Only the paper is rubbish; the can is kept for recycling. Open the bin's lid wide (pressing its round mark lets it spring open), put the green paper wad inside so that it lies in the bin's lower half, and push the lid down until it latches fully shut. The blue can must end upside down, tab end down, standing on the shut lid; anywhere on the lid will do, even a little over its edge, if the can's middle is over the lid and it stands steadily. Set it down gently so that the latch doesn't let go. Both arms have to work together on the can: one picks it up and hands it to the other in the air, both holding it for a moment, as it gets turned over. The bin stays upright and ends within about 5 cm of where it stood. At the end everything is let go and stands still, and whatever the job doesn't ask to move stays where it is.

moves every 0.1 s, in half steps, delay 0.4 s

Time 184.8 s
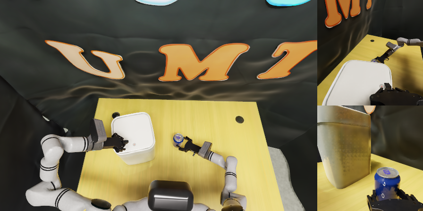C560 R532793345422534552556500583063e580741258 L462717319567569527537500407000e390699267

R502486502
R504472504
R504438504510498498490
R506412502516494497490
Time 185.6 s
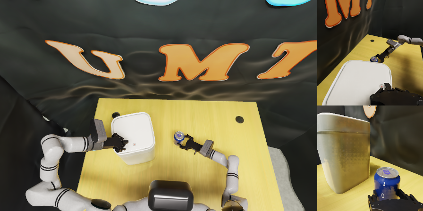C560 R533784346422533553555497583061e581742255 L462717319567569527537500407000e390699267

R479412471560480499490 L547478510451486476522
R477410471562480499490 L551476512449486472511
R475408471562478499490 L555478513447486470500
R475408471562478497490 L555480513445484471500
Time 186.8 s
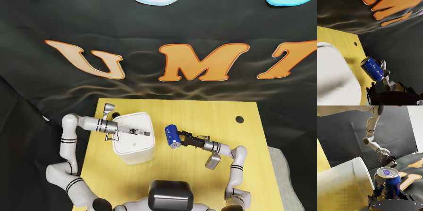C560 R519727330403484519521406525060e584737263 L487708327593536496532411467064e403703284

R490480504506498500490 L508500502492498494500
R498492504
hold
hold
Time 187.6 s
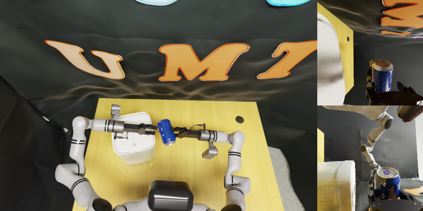C560 R511710329402482504518402500060e584731275 L495707329598518496518402499064e407711284

L524506497
L534508496
L538508498
L534506498
L528504499
L522502499
L520502497
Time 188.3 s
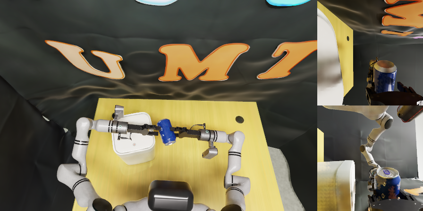C560 R511710329402482504518402500060e584731275 L500708329598517496517402499064e408712284

L512504497
L506504498
L504502498500500502460
L502502498500500502460
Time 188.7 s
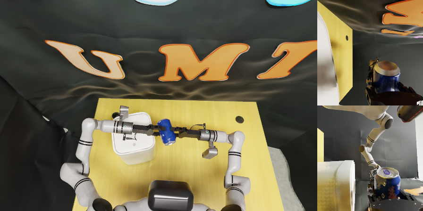C560 R511710329402482504518402500060e584731275 L505709329598517496517401499064e410714285

L502504498500500502460
L502504498500502502460
L502504498500502502460
L502504498
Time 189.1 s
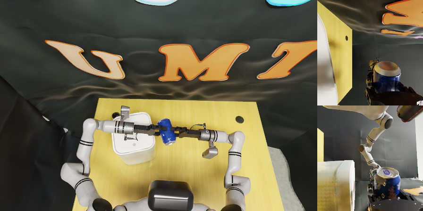C560 R511710330402482504518402500060e584731275 L506709329598517496517401500063e411714285

L502504498
L502504498
L502504498
L502504498
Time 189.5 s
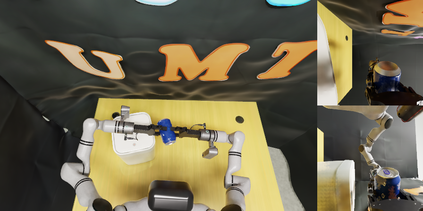C560 R511710330402482504518402500060e584731275 L506708329598517496517401500063e411714285

L502504498
L502504498
L502504498
L502504498
L502504498
L502504498
L502504498
L502504498
R500500498502500500514 L502504498
R500500498502500500505 L502504498
L502504498
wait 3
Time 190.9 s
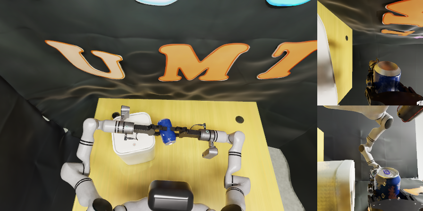C560 R511710330402482504518402499062e584731275 L506709329598517496517401500063e411714285

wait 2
R510502500
R522504499
R552508500 L490498506508500502490
R576512500 L482496511516500503490
R584516500 L463492524534500508490
R582516500 L447492532549500514490
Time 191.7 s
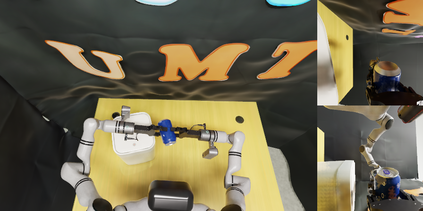C560 R512710329402482504518402499064e585730275 L506709329598518496518402499063e411714286

R560510501 L434490543561500517490
R538504500 L426490548569500519490
R518502501 L424490550569500519490
R506500502 L422492548569500519490
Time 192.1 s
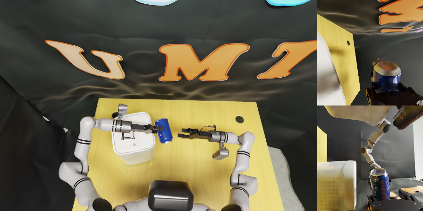C560 R526713328402481504519402499064e590726276 L501710332597524499523405481063e409711286

L420492548569500519490
L420492550569500519490
L426492548565500519490
L430494543561500517490
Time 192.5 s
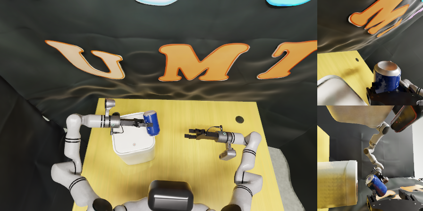C560 R533714328402482504518402499064e594722277 L486709341593535513534431436063e405705285

L438514537547500512490
L444534535532498506490
L465538522518498503490
Re510492500 L484534511508498500490
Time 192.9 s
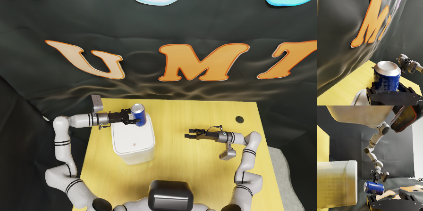C560 R533714328402482504518402499064e594722277 L471708351588537530540477411063e401704282

Re510492500 L494522506
R504498502 L496514502
hold
hold
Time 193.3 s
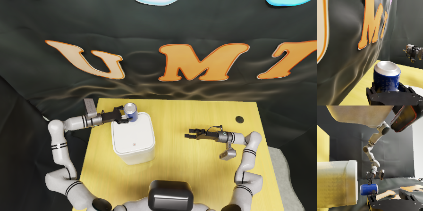C560 R533714328402482504518402499064e594722277 L461715356586535538540500408063e400707279

hold
hold
hold
hold
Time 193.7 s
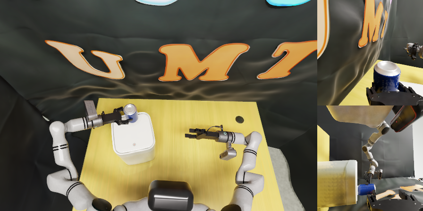C560 R533714329402482504518402499064e595722277 L461718357586535538541500409063e401709278

L500498502500500500514
hold
hold
hold
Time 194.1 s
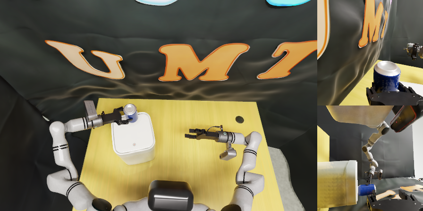C560 R533714328402482504518402499064e595722277 L460718357586535538541500409063e401709278

hold
hold
L498506498
L496510498
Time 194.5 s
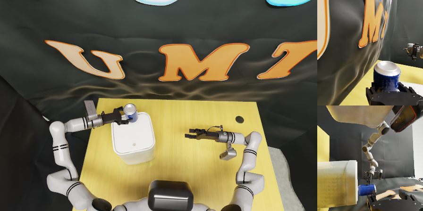C560 R533714328402482504518402499064e595722277 L460717357586534538541500409065e401709278

L494518496
L494522494
L481524489
L471520485
L451510478
L435500471
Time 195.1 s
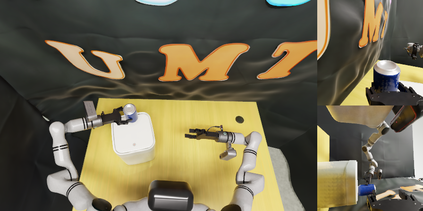C560 R533714328402482504518402499064e595722277 L460719357586534539541501409065e401710278

L445498477
L463500484
L484500491
L494500496
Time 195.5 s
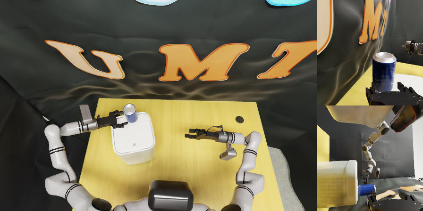C560 R533714328402482504518402499064e595722277 L452722353586534538541500409065e399710275

hold
hold
hold
hold
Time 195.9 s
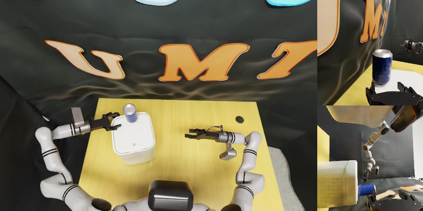C560 R533714328402482504518402499064e595722277 L446722351586534538541500409065e397708273

hold
hold
hold
hold
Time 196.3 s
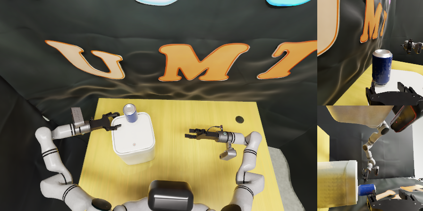C560 R533714328402482504518402499064e595722277 L446722351586534538541500409065e397708273

hold
hold
hold
hold
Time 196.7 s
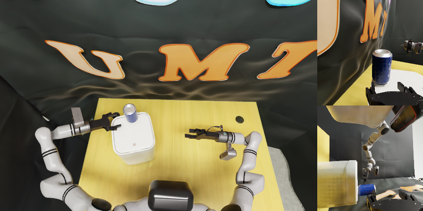C560 R533714328402482504518402499064e595722277 L446722350586534538541500409065e397708273

done
